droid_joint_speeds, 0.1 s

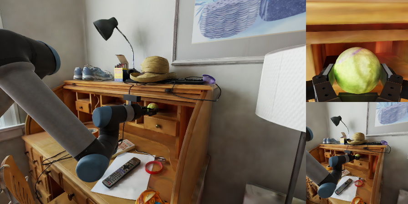R joints -234 -45 97 -226 -45 -4, 677 -402 283, 99 -14 -8, -14 -99 -1, 60. Camera 124 -753 444, 83 52 -18, 53 -85 1

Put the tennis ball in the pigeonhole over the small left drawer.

[0.00, 0.00, 0.00, 0.00, 0.00, 0.00, 0.77]
